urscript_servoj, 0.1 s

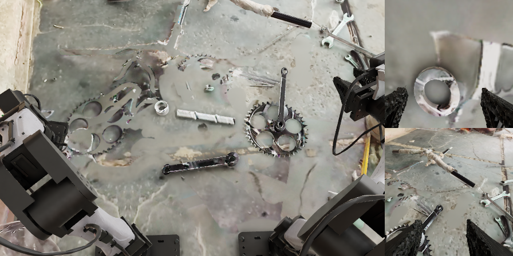R joints -47 84 56 -23 -61 -46, 340 -313 211, 85 37 -38, 39 -92 -1, 50. L joints 39 104 62 -41 -5 -42, 250 392 23, 3 14 -99, 99 -16 1, 81. Camera -12 27 865, 35 0 -94, -3 -100 -2
servoj([-0.8154, 1.4598, 0.9859, -0.3995, -1.0675, -0.7976]) # right
rq_move(120) # right
servoj([0.6794, 1.8163, 1.0868, -0.7226, -0.0936, -0.7380]) # left
rq_move(34) # left

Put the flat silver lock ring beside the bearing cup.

rq_move(118) # right
servoj([0.6794, 1.8259, 1.0561, -0.7033, -0.0988, -0.7549]) # left
rq_move(32) # left
